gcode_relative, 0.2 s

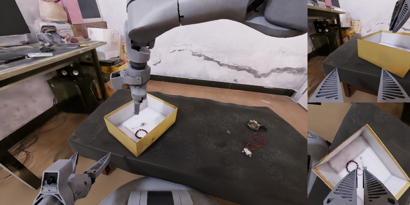R 499 105 162, 18 12 -98, 97 14 19, 17. L 323 265 74, 91 1 -41, 0 -100 -2, 119. Base. Camera 42 24 538, 81 0 -58, 0 -100 0

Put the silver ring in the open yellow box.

T1 G91 G1 X-1.2 Y20.9 Z-13.2 A0.0 B0.5 C-1.3 S11.3
